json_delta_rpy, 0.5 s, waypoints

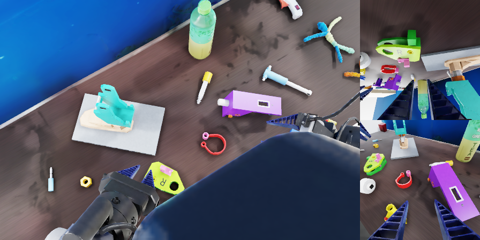R 207 -287 70, 69 57 -44, 63 -78 0, 50. L 278 16 101, 36 -47 -81, 81 58 2, 27. Camera 136 6 878, 25 -15 -96, -52 -85 0

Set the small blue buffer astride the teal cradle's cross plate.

{"right": {"position": {"x": -56.8, "y": -74.9, "z": -28.3}, "rotation": {"roll": 0.3, "pitch": -0.6, "yaw": -2.6}}, "left": {"position": {"x": -36.6, "y": 30.6, "z": -48.7}, "rotation": {"roll": 8.4, "pitch": 7.7, "yaw": -3.3}}}
